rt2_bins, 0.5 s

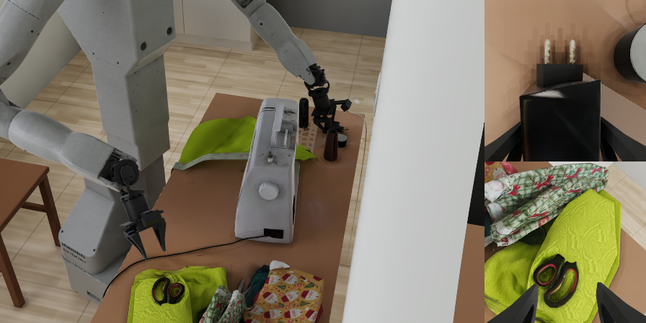R 511 -488 215, 59 -25 -77, -39 -92 0, 49. L 511 492 17, 33 8 -94, 24 -97 0, 61. Base. Camera 1281 -1222 1347, -44 64 -63, 83 56 0

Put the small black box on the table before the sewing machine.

0 128 128 128 128 128 128 113 130 122 143 126 128 128 146 128 128 128
